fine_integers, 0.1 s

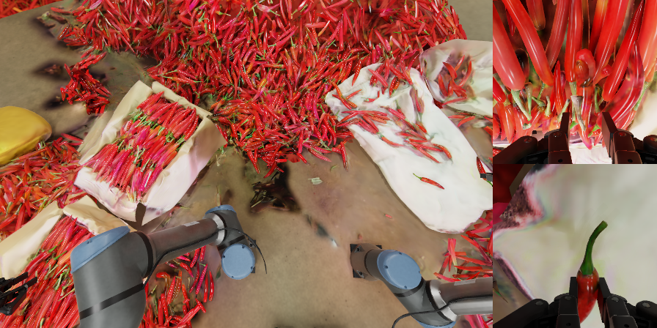R 393 -837 72, 34 8 -94, -21 98 1, 19. L -69 935 284, 49 -19 -85, 35 94 0, 31. Camera 98 248 1024, 31 2 -95, 4 -100 -1
39344,-83669,7202,-2900,27703,602,1945,-6890,93498,28389,4656,25485,-1321,3144

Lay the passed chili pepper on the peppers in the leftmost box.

39412,-83171,10558,-2888,27695,570,1896,-5856,93167,30823,4662,25495,-1277,3098
